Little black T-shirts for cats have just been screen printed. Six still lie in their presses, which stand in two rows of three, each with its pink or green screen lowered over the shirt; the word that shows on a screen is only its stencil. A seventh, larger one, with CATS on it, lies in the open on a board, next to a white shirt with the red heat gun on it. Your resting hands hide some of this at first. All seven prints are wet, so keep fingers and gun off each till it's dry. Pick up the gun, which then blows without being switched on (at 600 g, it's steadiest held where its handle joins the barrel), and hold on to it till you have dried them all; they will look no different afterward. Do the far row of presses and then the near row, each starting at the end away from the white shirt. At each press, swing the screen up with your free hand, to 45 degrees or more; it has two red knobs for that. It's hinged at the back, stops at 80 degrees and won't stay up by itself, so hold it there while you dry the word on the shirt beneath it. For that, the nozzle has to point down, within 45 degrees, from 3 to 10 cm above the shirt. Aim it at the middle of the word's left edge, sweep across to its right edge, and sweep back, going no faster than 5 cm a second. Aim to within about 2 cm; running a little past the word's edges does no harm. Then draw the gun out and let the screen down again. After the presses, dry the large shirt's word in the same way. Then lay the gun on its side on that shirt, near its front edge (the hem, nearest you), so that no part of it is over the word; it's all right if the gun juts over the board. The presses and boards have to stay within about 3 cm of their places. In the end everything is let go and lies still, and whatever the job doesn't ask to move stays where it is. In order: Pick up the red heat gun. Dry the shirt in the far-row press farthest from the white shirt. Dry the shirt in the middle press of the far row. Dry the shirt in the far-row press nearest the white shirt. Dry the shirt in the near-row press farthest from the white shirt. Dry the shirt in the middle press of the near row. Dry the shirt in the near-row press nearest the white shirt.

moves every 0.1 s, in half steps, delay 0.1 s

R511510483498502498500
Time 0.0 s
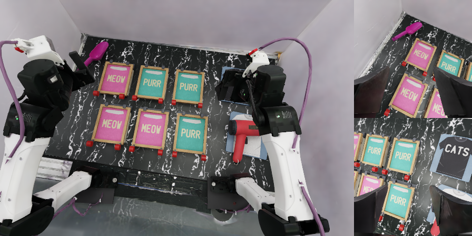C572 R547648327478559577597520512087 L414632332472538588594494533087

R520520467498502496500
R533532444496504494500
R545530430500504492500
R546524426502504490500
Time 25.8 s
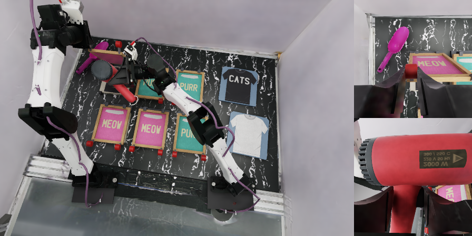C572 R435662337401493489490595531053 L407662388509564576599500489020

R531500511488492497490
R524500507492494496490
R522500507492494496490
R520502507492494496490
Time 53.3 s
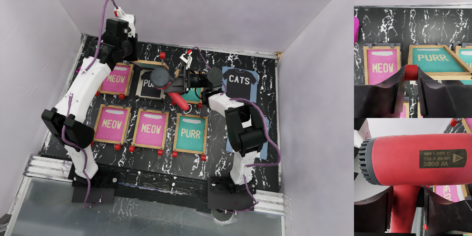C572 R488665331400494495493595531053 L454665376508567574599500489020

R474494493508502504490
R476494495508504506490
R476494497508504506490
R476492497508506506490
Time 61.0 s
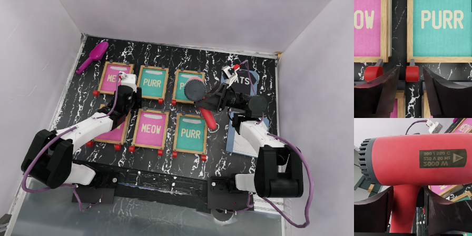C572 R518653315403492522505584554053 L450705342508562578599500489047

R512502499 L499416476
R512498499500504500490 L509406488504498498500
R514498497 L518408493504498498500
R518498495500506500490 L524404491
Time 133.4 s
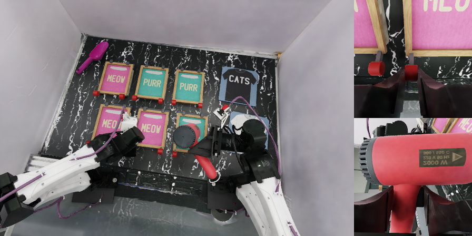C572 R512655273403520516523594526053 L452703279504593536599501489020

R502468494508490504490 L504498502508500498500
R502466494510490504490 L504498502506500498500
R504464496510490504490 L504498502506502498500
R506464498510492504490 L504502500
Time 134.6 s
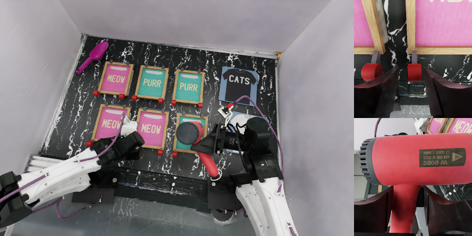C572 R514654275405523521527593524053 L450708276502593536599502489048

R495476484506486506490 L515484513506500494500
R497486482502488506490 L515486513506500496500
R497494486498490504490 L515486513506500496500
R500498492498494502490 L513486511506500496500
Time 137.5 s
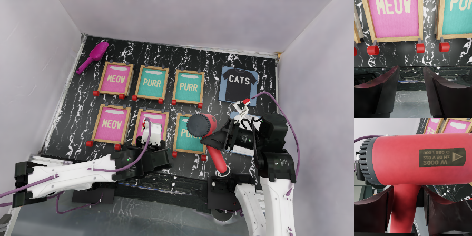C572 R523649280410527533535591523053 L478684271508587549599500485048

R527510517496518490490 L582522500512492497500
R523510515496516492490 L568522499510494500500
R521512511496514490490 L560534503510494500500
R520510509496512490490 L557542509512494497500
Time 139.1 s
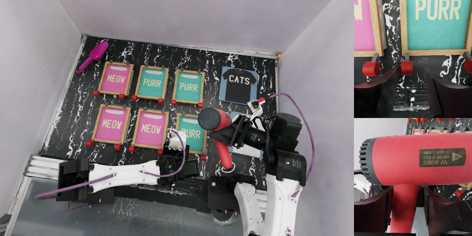C572 R531649284420537548548586515053 L501702273511579560599496488048

R520504503496508494490 L482528507502498510500
R514506501496506496490 L480526507502498510500
R506508498496502498490 L480524505502498510500
R502510494 L478524505501498512500
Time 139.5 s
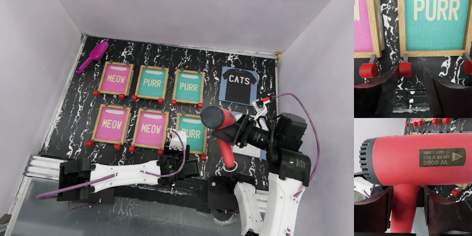C572 R534648285422538550551585514053 L502703273511579561599495488048

R502510494 L480522503500498510500
R502510496 L484516503500498508500
R502508496 L488508501
R500508498 L494500502
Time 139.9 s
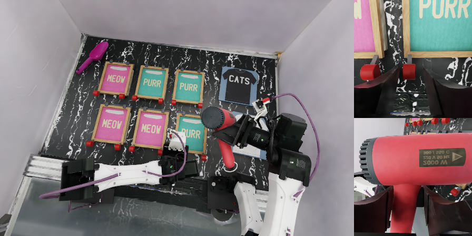C572 R534649285423538550551585513053 L500706273508579561599499488048

R500508498
R500506498
R500506498
R500506498
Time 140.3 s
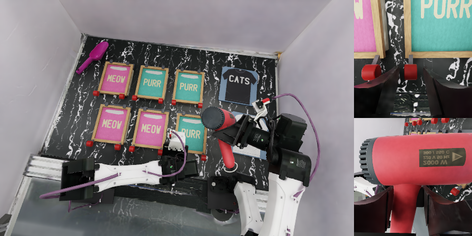C572 R534649285423539550551585513053 L500706273507579561599500488048

R500506500
R500506500
R500504500
R500506500
R500504500
hold
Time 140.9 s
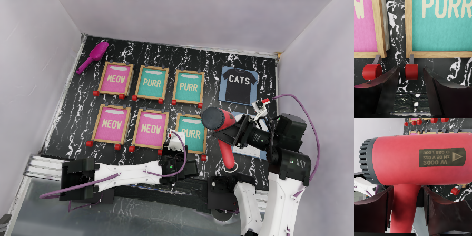C572 R534649285423539550551585512053 L499706273507579561599500489048

hold
hold
hold
L504498500500500498469
L504498500500500498469
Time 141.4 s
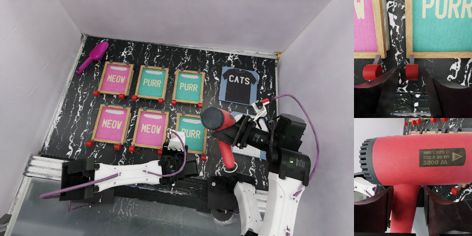C572 R534649285423539550551585512053 L499706273507579561599500489044

L504498500500500498478
hold
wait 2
R506498500502502496490 L502482502
R514498497502504492490 L502464504
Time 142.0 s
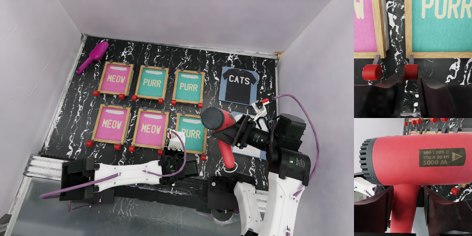C572 R534650285423539550551585512053 L499706273507579561599500489020

R520496497504506490490 L503436512
R522492495503506488490 L503412522
R522486495507506484490 L503394528
R514484495507502486490 L503412524
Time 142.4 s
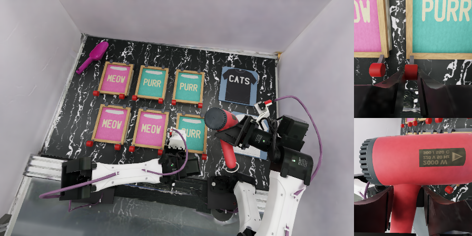C572 R537651285425541552553584509053 L499701275505579561599502490020

R514486493507502486490 L504410534
R516488491505502486490 L506412540
R520488491505506484490 L506402550
R516486493505504486490 L506420542
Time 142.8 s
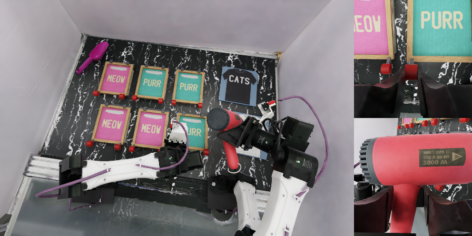C572 R539650284428544554558581511053 L500690279505580560599502490020

R512488489505502486490 L506426548
R511488487505500488490 L507434552
R513488485507502486490 L509424564
R512488489505500488490 L506444548
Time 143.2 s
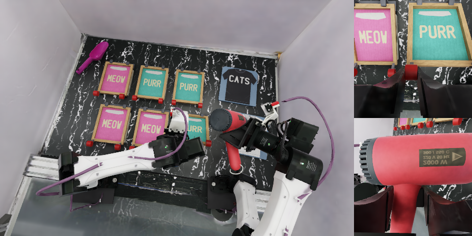C572 R542650284432546556562578511053 L501679287506578562600500490020

R505490486505498488490 L506456546
R503490482506494490490 L506460550496504502500
R503490478506494490490 L509450566
R501488482504496492490 L509462552
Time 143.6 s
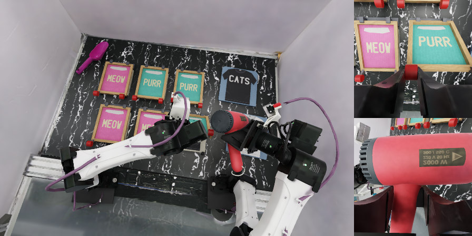C572 R543650283433548557565575513053 L502671296506578562600500491020

R493490478504490496490 L509470552498506500500
R485494473504486498490 L509474556498506500500
R478496467504482500490 L512468576498506500500
R458504456502472506490 L512472582
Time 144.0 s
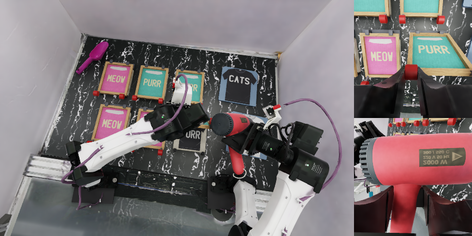C572 R543650281433549556567572517053 L503666306506578562600500491020

R437512447501460514490 L512480574498506500500
R419520438499450522490 L508490542496506500500
R411522434497446528490 L505494518496506500500
R415516440502448532490 L502498500496506500500
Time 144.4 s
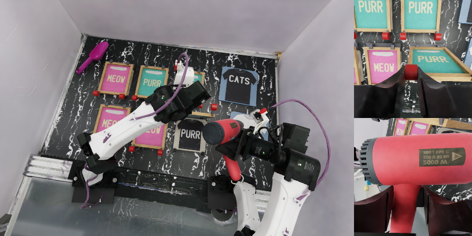C572 R538654275426550545564572526053 L504663317506578563600500491020

R421508448504452536490 L502498496496506500500
R425504450502452538490 L502498496496506500500
R429500449500452538490 L502498496496506500500
R435496447500452538490 L502498496
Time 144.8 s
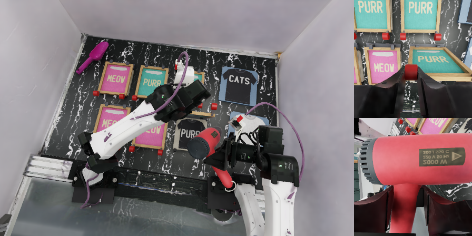C572 R527661266413542524548578540053 L504663317506578562600500491020

R441492449500454536490
R458482462502464532490
R464480464501466530490
R470480467501468528490
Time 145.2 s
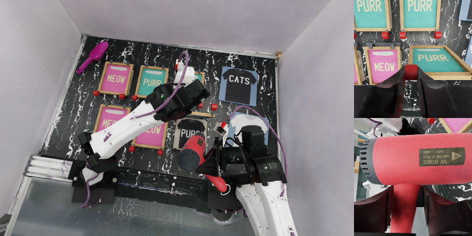C572 R519665259405532503530582548053 L504663317507579561599500489020

R472486463501468524490
R476484463499470522490
R480480469499474520490
R485480473501476520490
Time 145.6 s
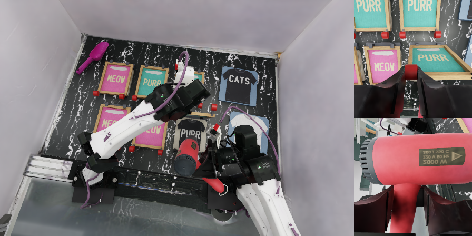C572 R515666255404525491517584551053 L504663317507579561599500489020

R485482471501476518490
R487484471501474518490
R486486469499474516490
R489484473501476516490
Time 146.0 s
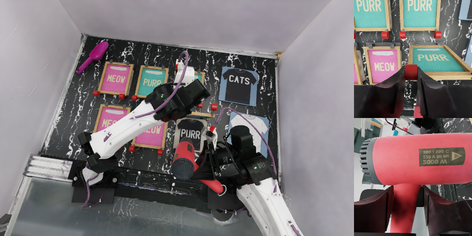C572 R513666253403520484509584553053 L504663317507579561599500489020

R491484480499482512490
R495484484498488510490
R497484488498490508490
R499486488498490508490
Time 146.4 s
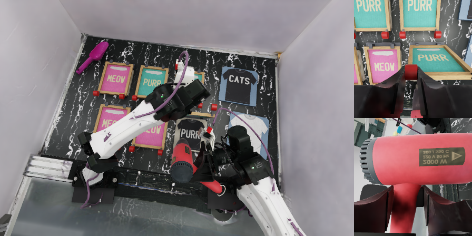C572 R512666252404517479504584553053 L504663317507579561599500489020

R499488486498490506490
R499488488498492506490
R500492492498494504490
R500496496
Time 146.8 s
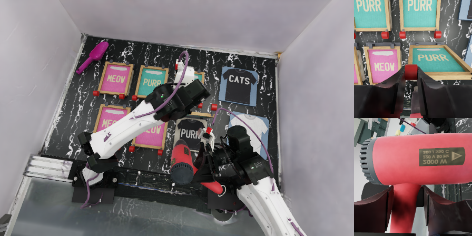C572 R512664250404515476499585553053 L504663317507579561599500488020

hold
hold
hold
hold
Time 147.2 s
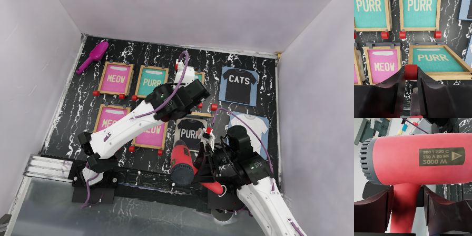C572 R512664250404513474498585553053 L504663317507579561599500488020

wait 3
R500500506498504498490 L500500500
R502500510496508498490 L500502498
R505498516494512496490
R505498518494514496490
R505496522492514496490
R505496520492514496490
